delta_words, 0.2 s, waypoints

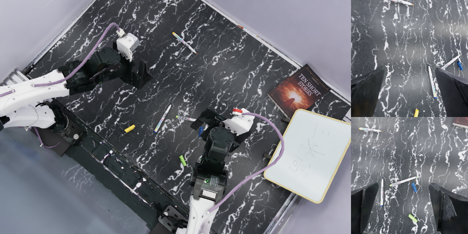R 130 855 131, 29 57 77, 85 22 -48, 91. L -117 933 324, 68 57 46, 71 -33 -62, 91. Camera 1101, 0 99 17, 100 0 0

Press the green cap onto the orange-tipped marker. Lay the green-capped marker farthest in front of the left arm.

R left 3 down 5 near 4 tipnear 1 ccw 2 close 13 L right 6 down 1 away 5 tipaway 1 cw 2 close 10
